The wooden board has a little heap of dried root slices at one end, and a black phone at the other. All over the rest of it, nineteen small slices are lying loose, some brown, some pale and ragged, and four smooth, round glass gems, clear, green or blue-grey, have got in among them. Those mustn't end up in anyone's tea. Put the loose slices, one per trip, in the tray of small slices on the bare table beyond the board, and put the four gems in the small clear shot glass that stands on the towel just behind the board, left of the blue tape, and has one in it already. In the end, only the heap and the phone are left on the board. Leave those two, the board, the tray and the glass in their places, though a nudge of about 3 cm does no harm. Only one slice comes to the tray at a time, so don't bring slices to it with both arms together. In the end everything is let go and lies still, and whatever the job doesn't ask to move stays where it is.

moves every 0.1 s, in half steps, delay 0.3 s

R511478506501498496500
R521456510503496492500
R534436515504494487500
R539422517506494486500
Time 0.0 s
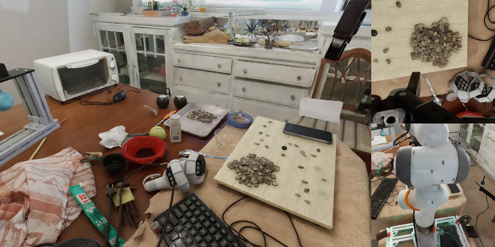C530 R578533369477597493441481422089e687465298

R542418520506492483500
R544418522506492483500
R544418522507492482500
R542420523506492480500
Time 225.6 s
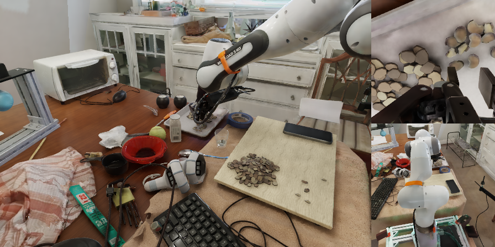C530 R515619460484597517419496441027e595508364

R580440402494510491500
R588458395494510491500
R592474394494512491500
R593484395497512491500
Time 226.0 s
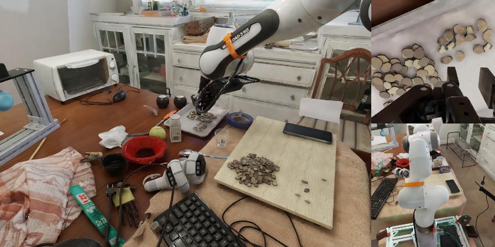C530 R518608454484598515419496442027e598498360

R590486398500512494500
R589486399501510496500
R587486401501510496500
R587484401501510496500
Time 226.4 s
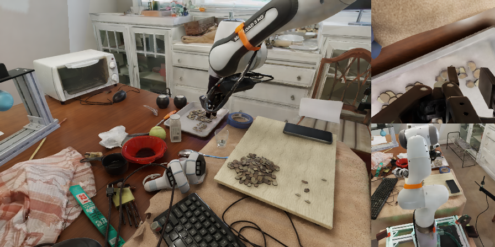C530 R527605441488599510417496445027e602487353

R586482402503512497500
R583482402503510497500
R582482401503510497500
R580482402501510499500
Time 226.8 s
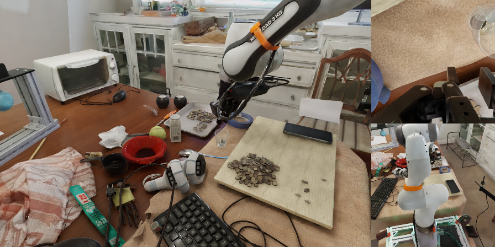C530 R536606429491599508415497447027e607478347

R580482402501510499500
R579482403503510500500
R579484403503510500500
R578484402503510500500
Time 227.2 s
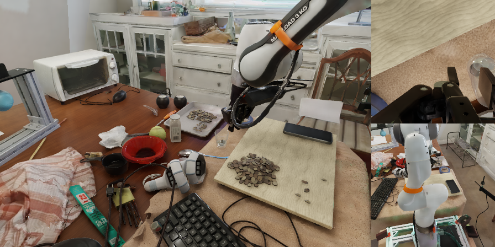C530 R545605416494600506414498449027e613472341

R576484403501510501500
R573484403501510501500
R573484403501510501500
R572484402500510503500
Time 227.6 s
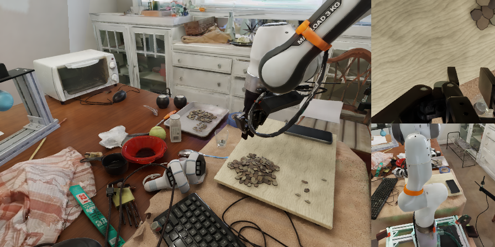C530 R555605404497600505413499451027e620466336

R569484402500510503500
R569484402501510504500
R566484402501510504500
R566486399500510506500
